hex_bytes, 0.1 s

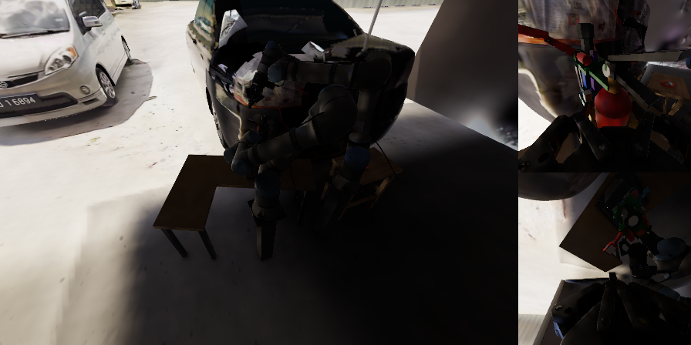R -54 487 992, -41 82 -40, 69 0 -72, 0. L 22 695 920, 52 36 77, 83 -1 -56, 83. Camera 1448, 0 71 70, 100 0 0

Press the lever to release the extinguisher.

800800800800800800FFF8107E47456D57F28710C8
